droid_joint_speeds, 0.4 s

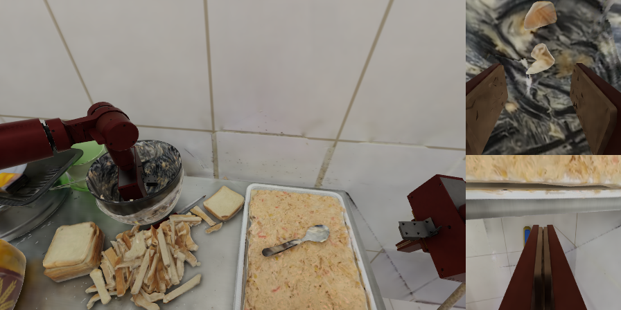R joints 72 74 -63 -102 138 41 -41, 478 -338 157, 17 7 -98, 98 -14 16, 0. L joints -30 78 18 -60 -103 78 23, 670 257 49, 3 0 -100, -94 -35 -3, 39. Base. Camera 272 -2 570, 75 0 -66, 0 -100 0

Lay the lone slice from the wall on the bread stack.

[-0.31, 0.60, 0.17, 0.40, 0.05, -0.13, 0.38, 1.00, -0.30, 0.01, -0.11, 0.06, -0.17, 0.34, 0.05, 0.48, 0.000, -0.001, -0.002]
